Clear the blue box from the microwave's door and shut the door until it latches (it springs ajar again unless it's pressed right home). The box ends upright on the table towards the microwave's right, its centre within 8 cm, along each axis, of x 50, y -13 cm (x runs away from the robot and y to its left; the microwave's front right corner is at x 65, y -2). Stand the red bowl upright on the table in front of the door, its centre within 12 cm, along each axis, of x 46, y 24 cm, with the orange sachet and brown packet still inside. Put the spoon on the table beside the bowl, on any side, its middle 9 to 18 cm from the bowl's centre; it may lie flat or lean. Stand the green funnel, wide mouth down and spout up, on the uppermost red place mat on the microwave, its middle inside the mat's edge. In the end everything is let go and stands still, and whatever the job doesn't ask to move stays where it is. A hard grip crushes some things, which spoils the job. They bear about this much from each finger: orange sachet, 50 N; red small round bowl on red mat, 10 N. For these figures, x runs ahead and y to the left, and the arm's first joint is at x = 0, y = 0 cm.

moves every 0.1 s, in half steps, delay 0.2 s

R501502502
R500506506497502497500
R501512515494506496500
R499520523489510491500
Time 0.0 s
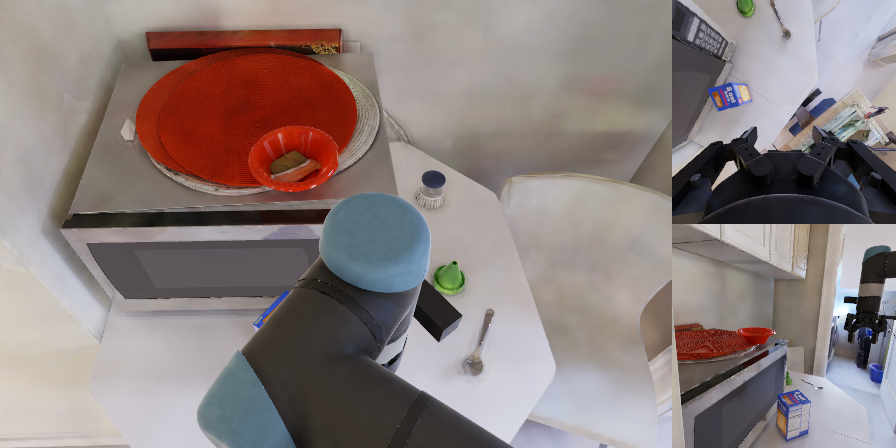C551 R505641305499600499561500421085

R499528534485514488500
R494538546484518482500
R490548558482522477500
R484558571482524470500
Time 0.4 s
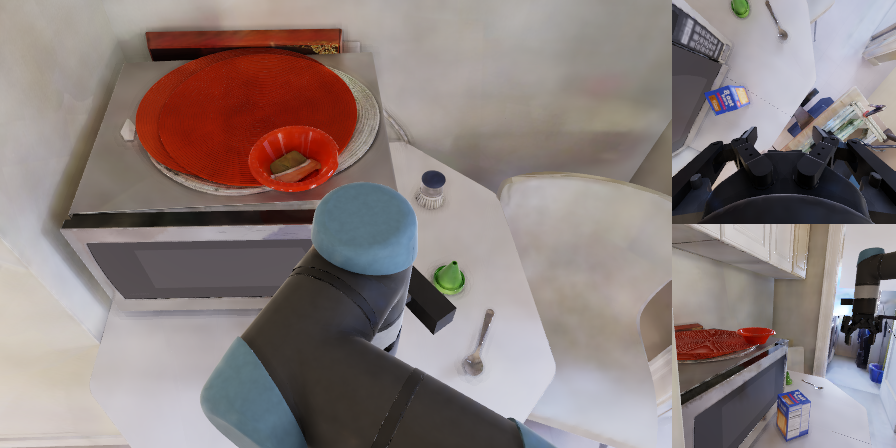C551 R504644309503600494556493418085

R474566580484526463500
R463574590485528456500
R451582599490528453500
R436588604495528447500
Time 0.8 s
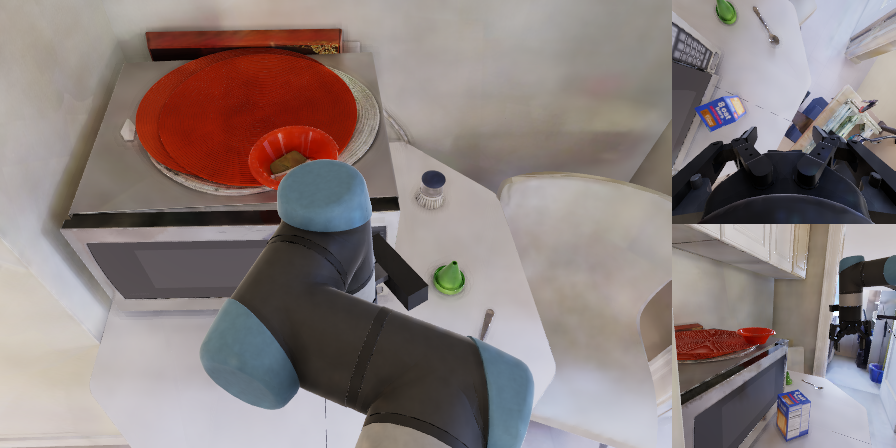C551 R503650317514598486547481414085

R420596609502526444500
R405600608510524442500
R392604606518522441500
R377606600525520441500
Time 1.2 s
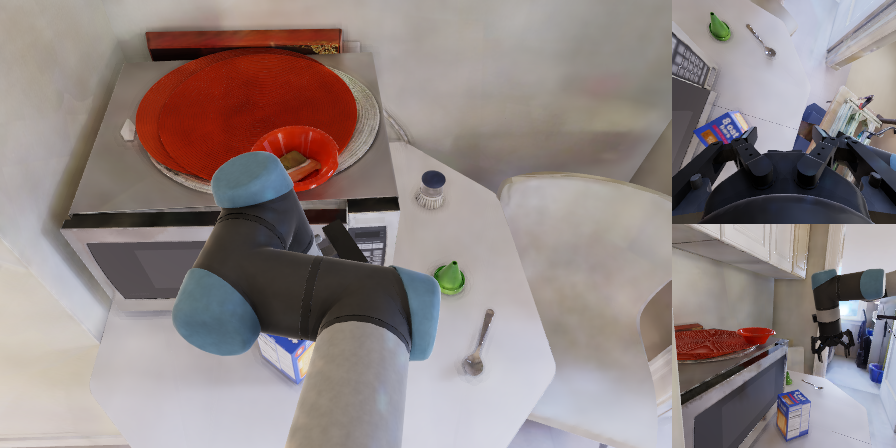C551 R493662331536592482530471409085

R368608591530516444500
R360608580535512446500
R358604568539510451500
R358600556540506457500
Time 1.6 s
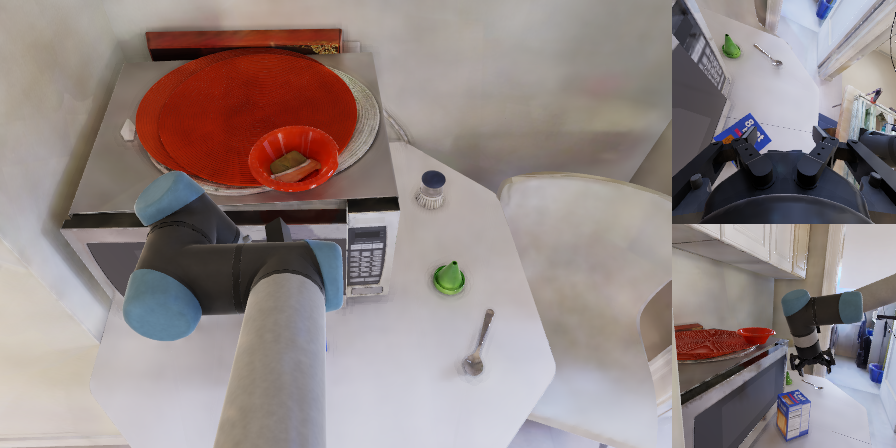C551 R478675343556582488516476404085

R365592543540504461500
R376582533538502468500
R392572524535500473500
R410558515529498480500
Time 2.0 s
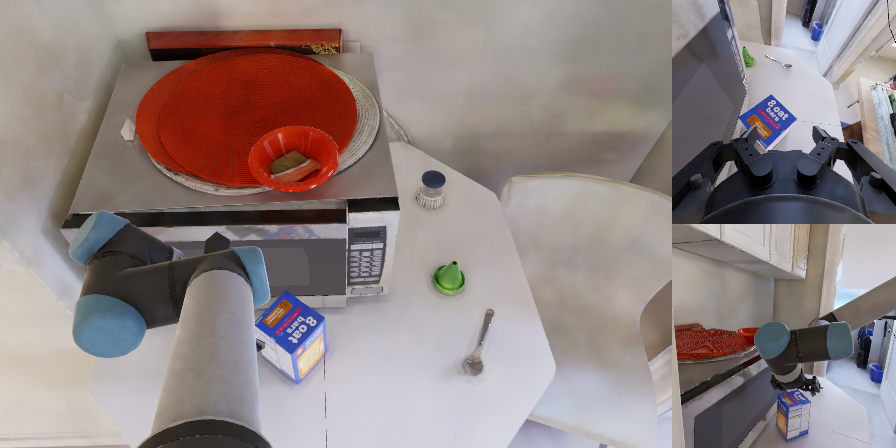C551 R462686349568573500511490401085

R434544510523498486500
R458528506514498491500
R475518502507500496500
R487510500
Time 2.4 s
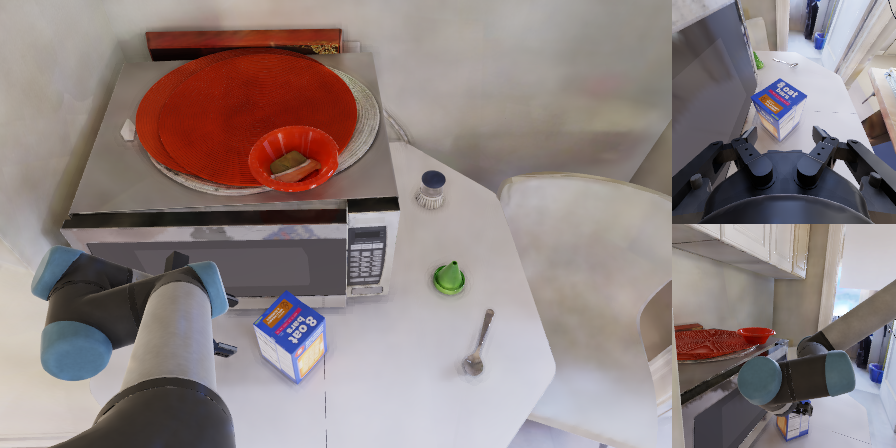C551 R454691350573568507511499401085

R494506500
R497504499
R499504498
hold
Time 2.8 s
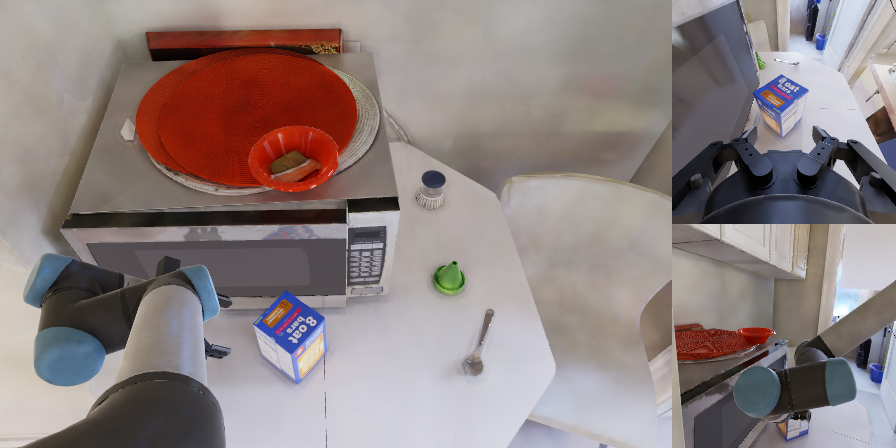C551 R452692351573567508511500401085

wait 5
R503518503
R514560510
R527616516500498500500
R542662518
R551680514500496500500
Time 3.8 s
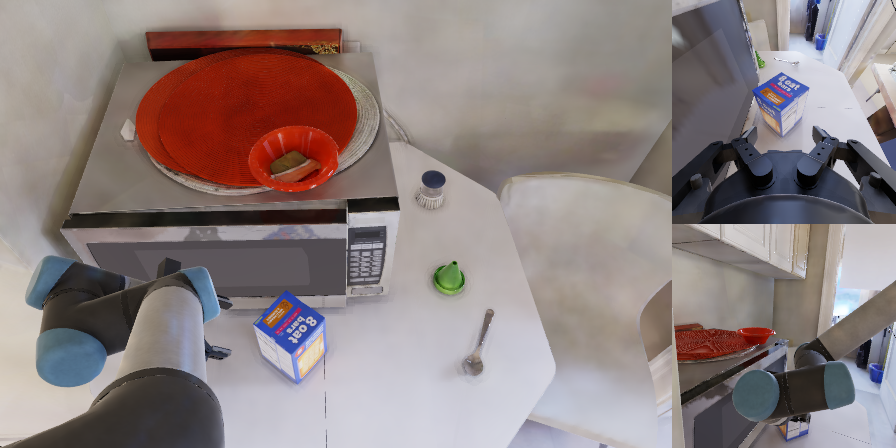C551 R453696351574567508511500401085

R549660507
R537614502
R525570498
R514538497
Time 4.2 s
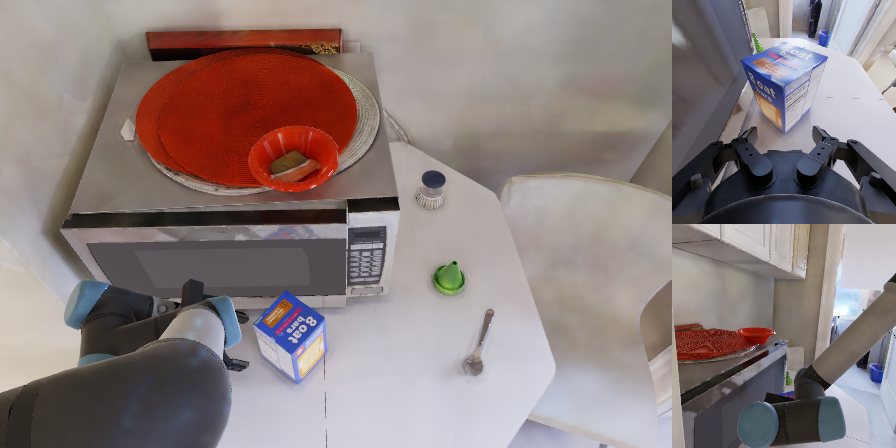C551 R458716353573567509512500401085

R508518497
R506508498
R504504499
R504502499
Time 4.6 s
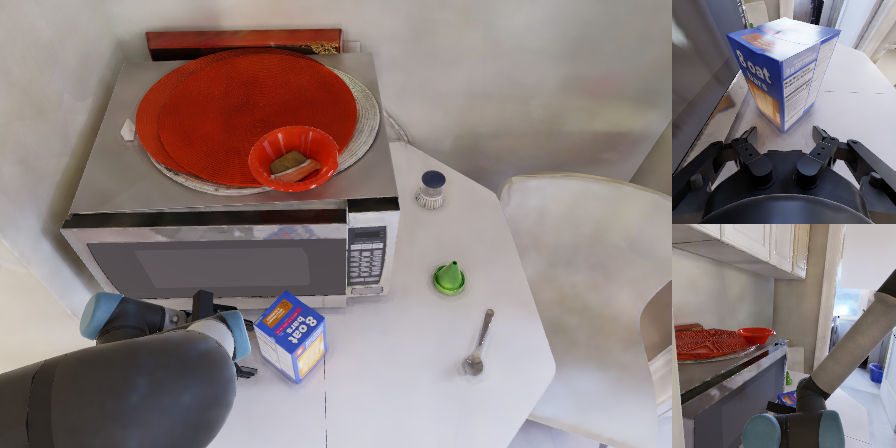C551 R459720353573567510513500401085

hold
hold
hold
hold
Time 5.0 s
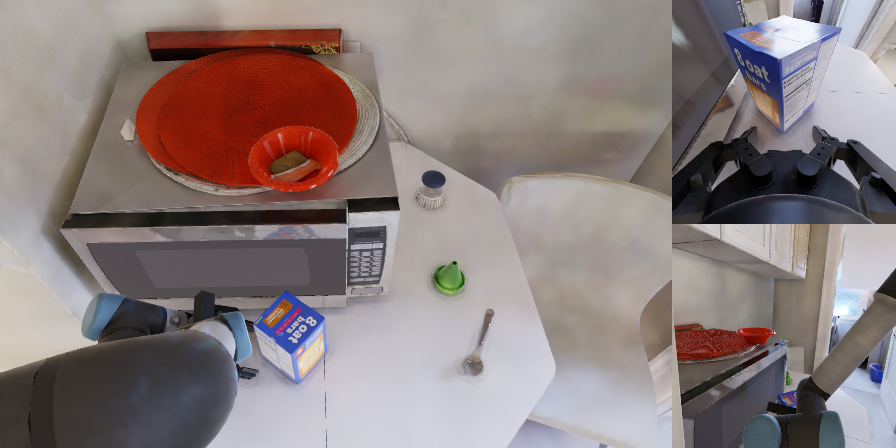C551 R460721353573567509513500401085

hold
R507508502500500500471
R516516503500500500471
R518520504500500500471
R528518503500500500472
R535514505500500500488
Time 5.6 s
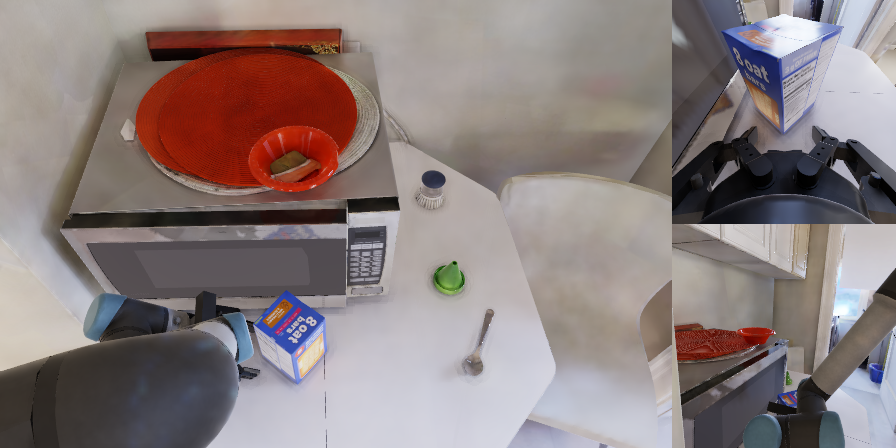C551 R461722353573567509513500401068

R531508504
R536504501
R539502497
R542502494
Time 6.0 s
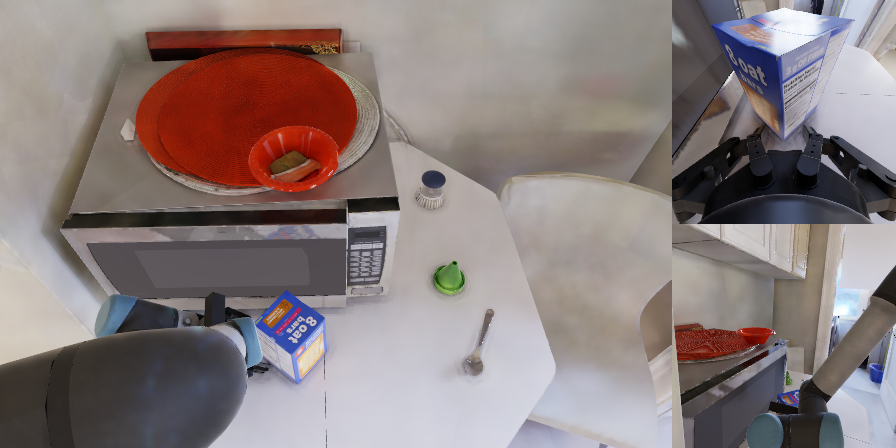C551 R465723353573567509513500401056

R536500494
R538498494
R539496491
R543494490
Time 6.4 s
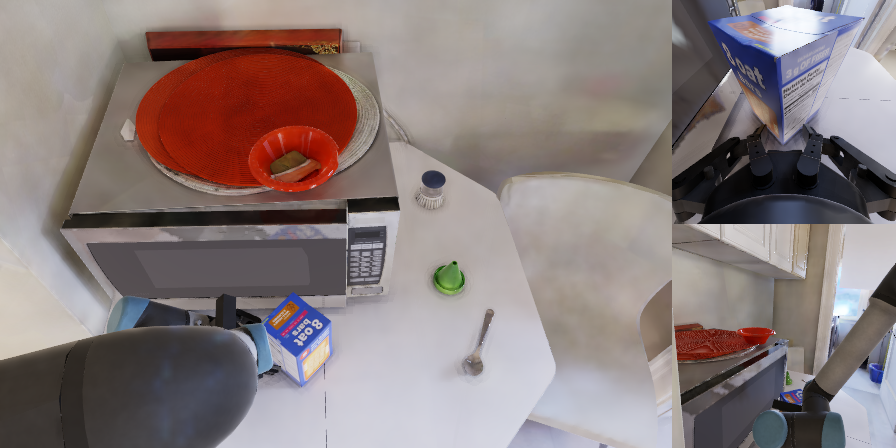C551 R469724353574567509513499401056

R537494492
R539494491
R539494491
R540494489
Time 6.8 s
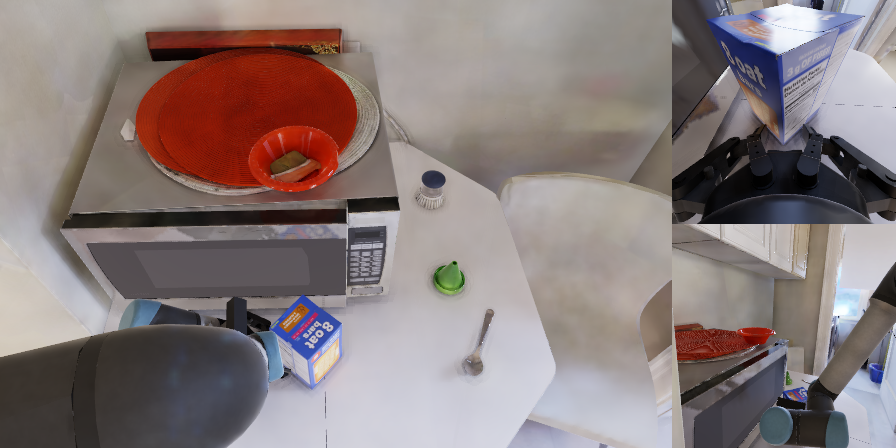C551 R474724351574567509513499401056

R537494490
R537494490
R539492489
R542492488
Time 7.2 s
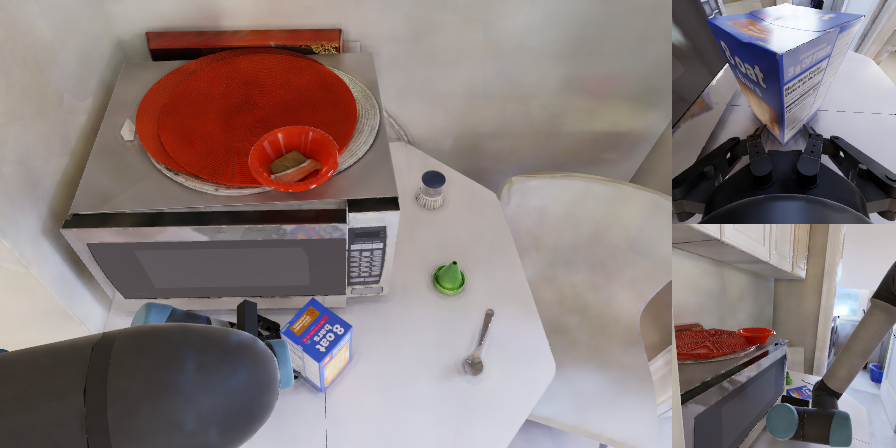C551 R480724349573567509513499401056

R537492490
R538494487
R538494487
R540494487
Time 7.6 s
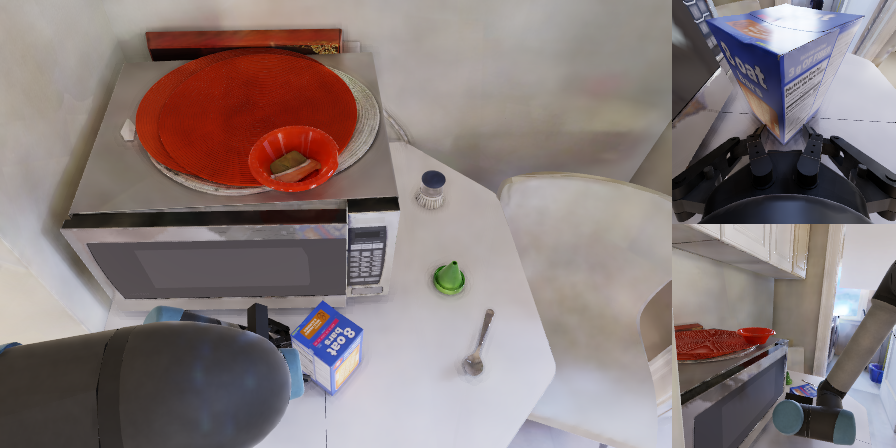C551 R484724348573567509513499401056

R536494488
R536494488
R538494487
R542494486
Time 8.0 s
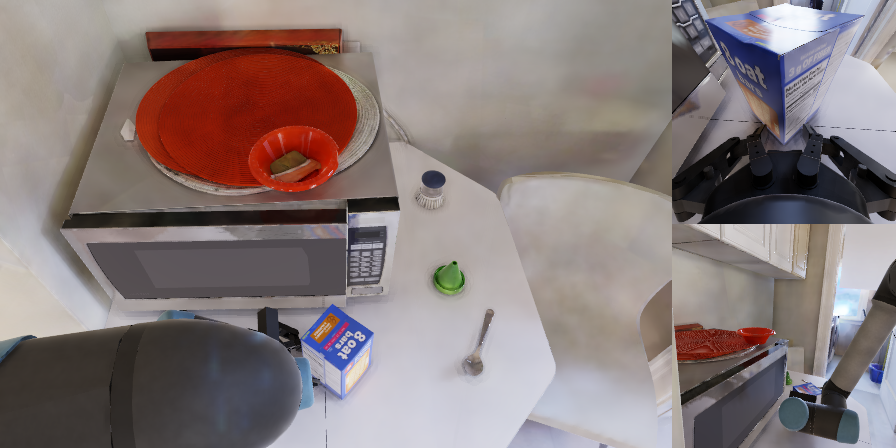C551 R488724346573567509513499401056

R536494488
R538492487
R537492485
R541494484
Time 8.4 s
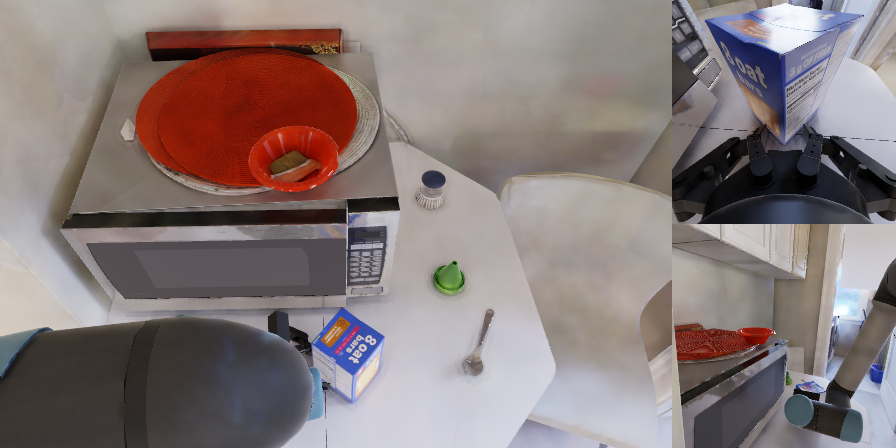C551 R493724344573567509513499401056

R535494486
R535494486
R537494485
R539494485
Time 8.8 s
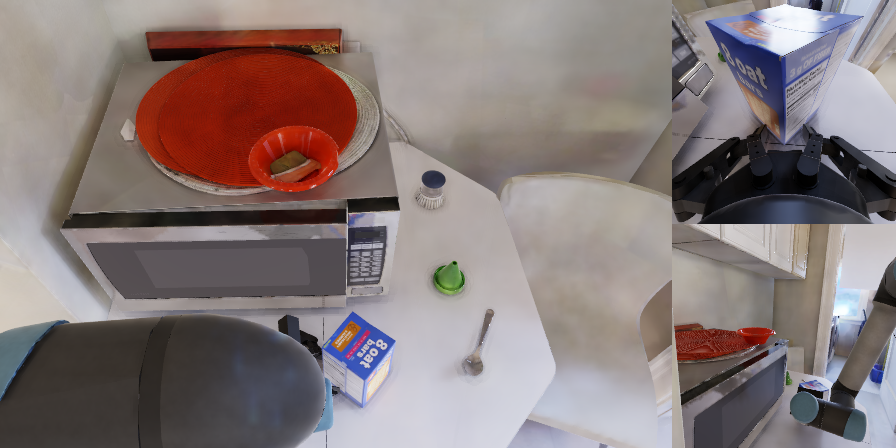C551 R497724342574567509513499401056

R534494487
R535496486
R537496485
R539496485
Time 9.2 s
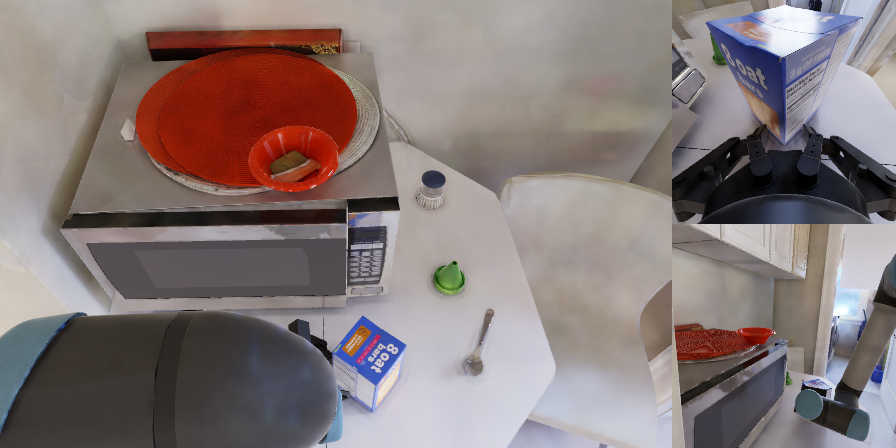C551 R502724340574567509513499401056

R535496486
R535498484
R537498484
R540500480
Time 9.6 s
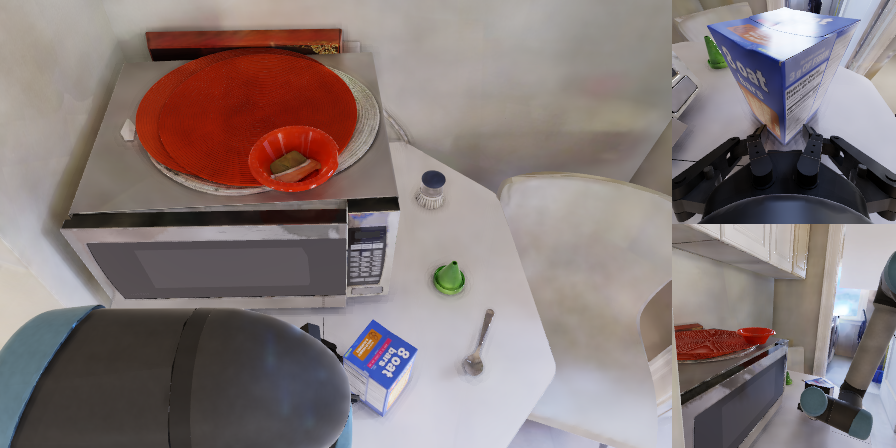C551 R506723338574567509513500401056

R535500484
R536500482
R536502482
R538502481
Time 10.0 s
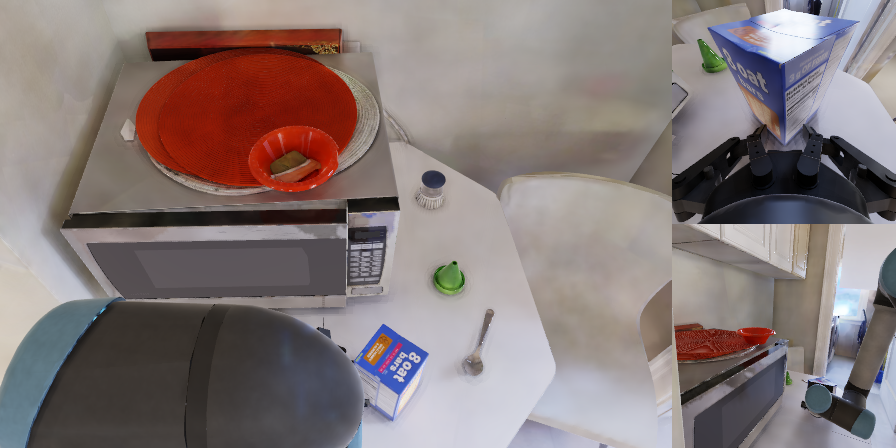C551 R511723336574567509513500401056

R533502485
R535502484
R536500482
R540500480
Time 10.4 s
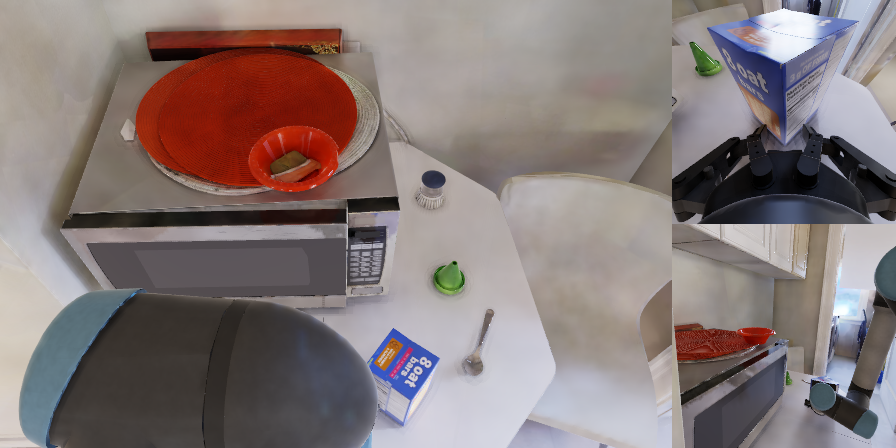C551 R515723334574567509513500401056

R534500482
R515498487
R492494490
R477492493
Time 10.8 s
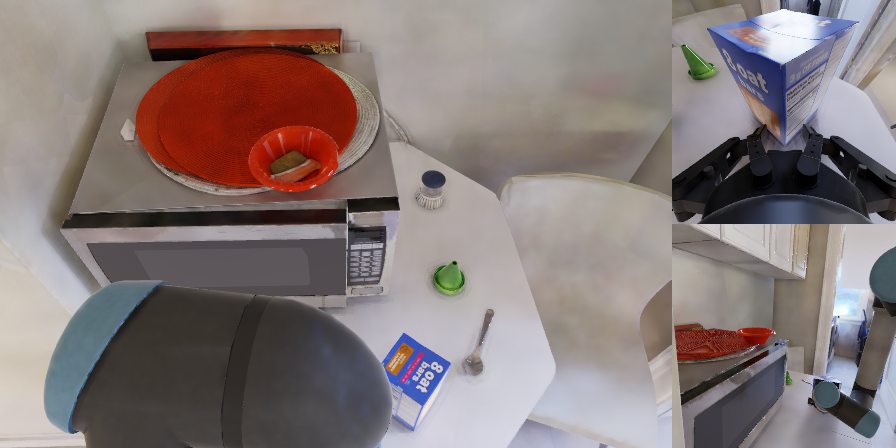C551 R520723332574567509513500401056

R466488494
R469488496
R468482498
R468476498
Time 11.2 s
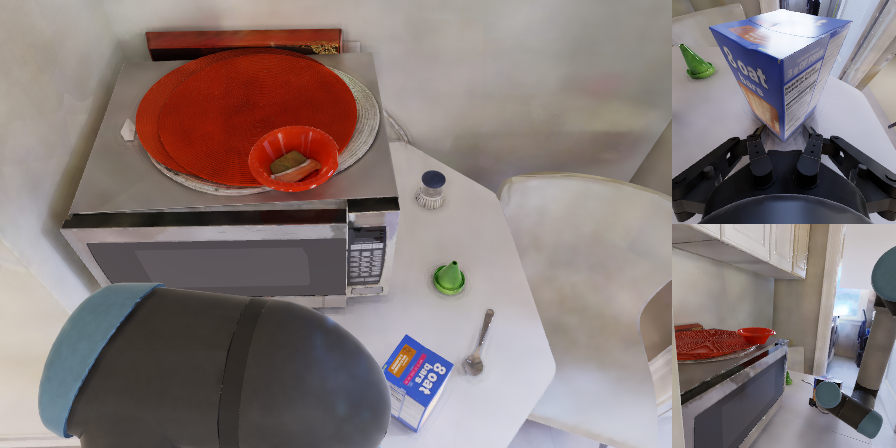C551 R517722331573567509513499401056

R466470499
R468470498
R468468498
R466466499
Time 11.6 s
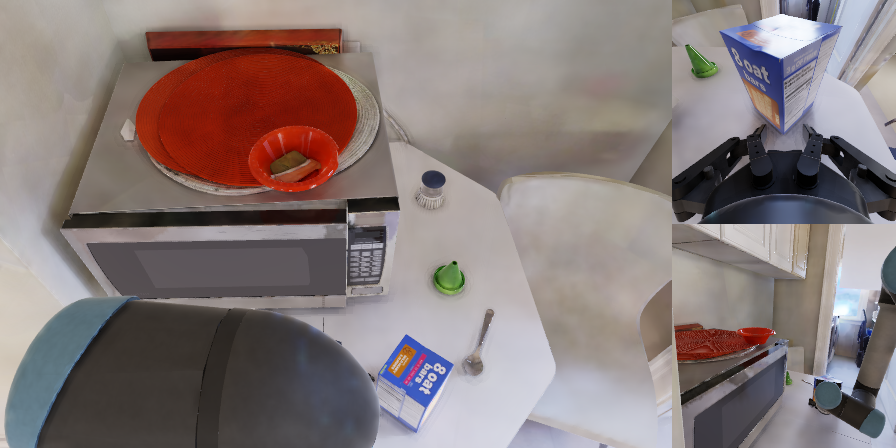C551 R513720330573567509513499401056

R465464497
R468468498
R477474499
R484482501
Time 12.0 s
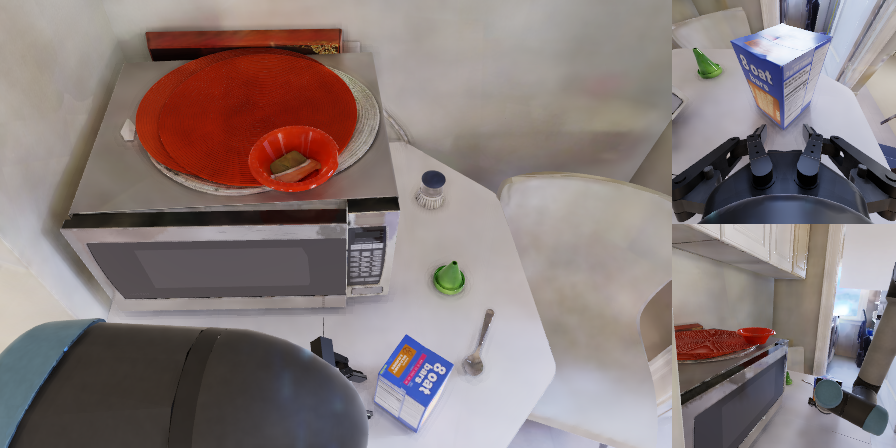C551 R510717330573567509513499401056

R490488501
R494492502
R497494503
R497494503
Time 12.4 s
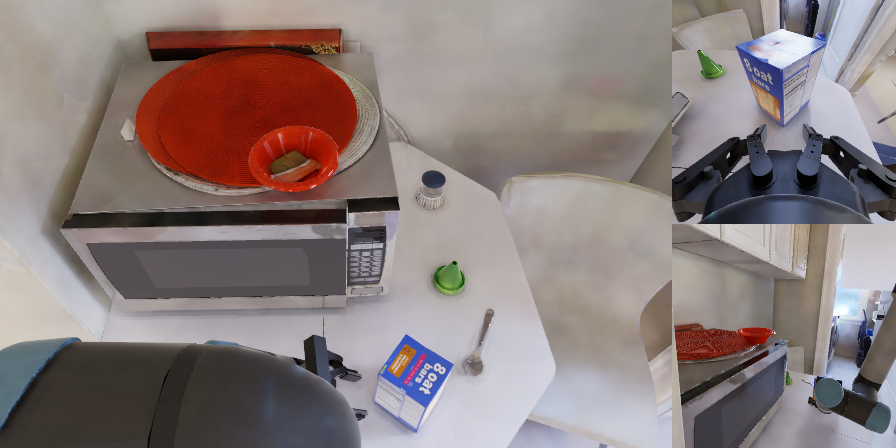C551 R508715329573567509513499401056

R497494503
R499496503
hold
hold
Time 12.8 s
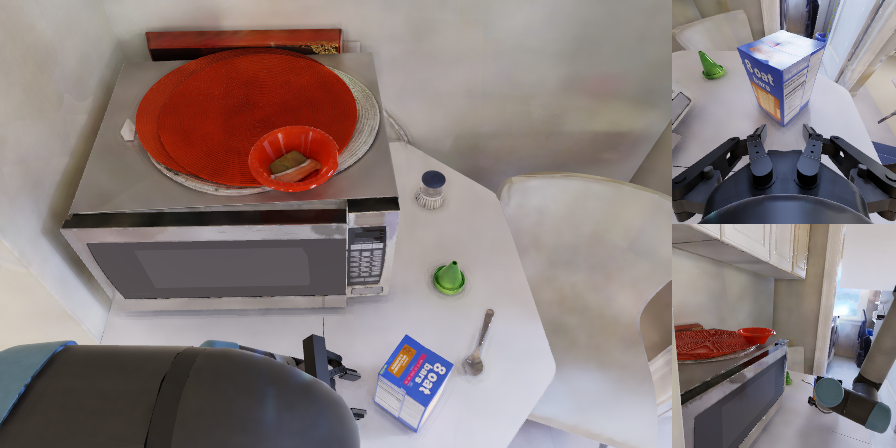C551 R508715330573567509513500401056

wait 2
R499500503503500501500
R497502509505500509500
R494500519510502518500
R487498532518502530500
R482492546525502542500
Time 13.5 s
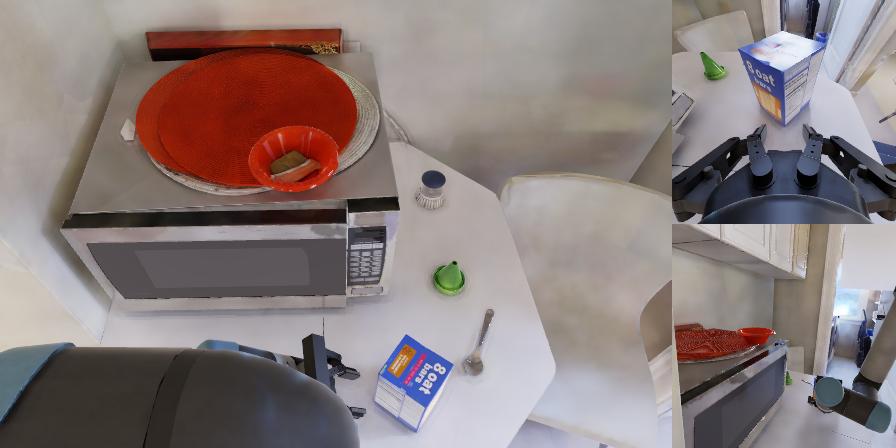C551 R507714330572568510513501401056

R474482561534500552500
R467466577542498562500
R460448589548494566500
R455424599554490568500
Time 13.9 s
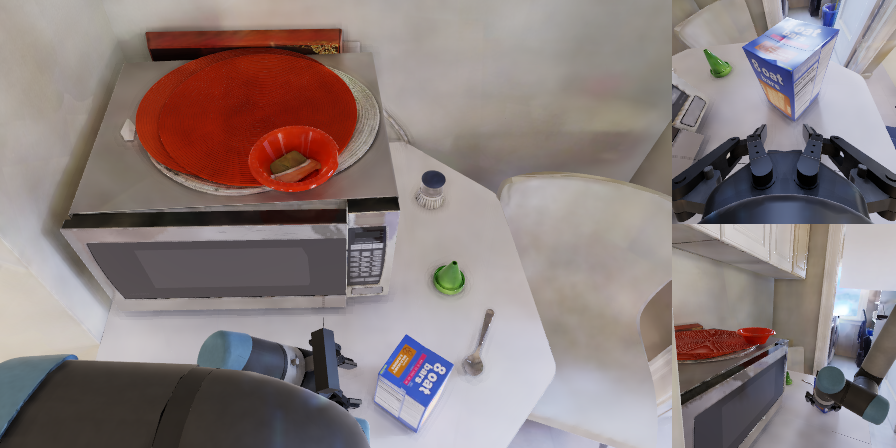C551 R505713337559579518510515402056

R453400604558484567500
R451378605562480566500
R451358599563476561500
R453346587563474555500
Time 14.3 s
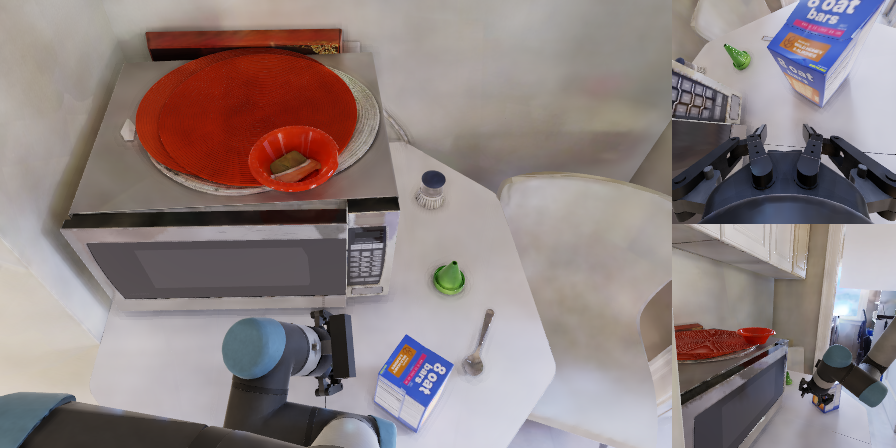C551 R499702351531585543506543410056

R455340574560472547500
R459342560555472539500
R464356544548474530500
R470378531539478523500
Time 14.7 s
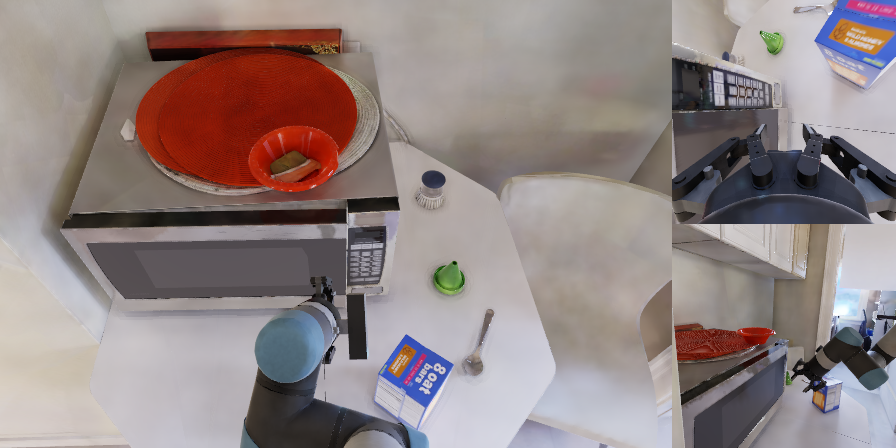C551 R494685360510577563504563423056

R479410518528484516500
R486442509518490511500
R492468503511494507500
R496486499505496503500
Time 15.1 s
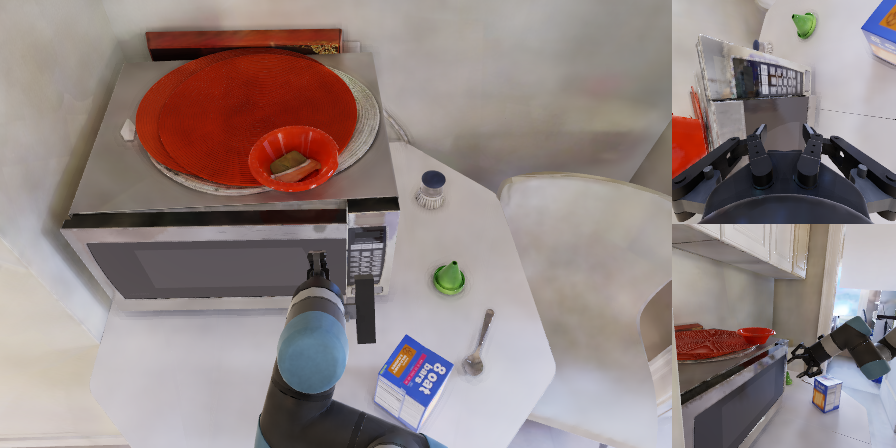C551 R491671364497566575504575434056

R497496497
hold
R499504496
R501504497
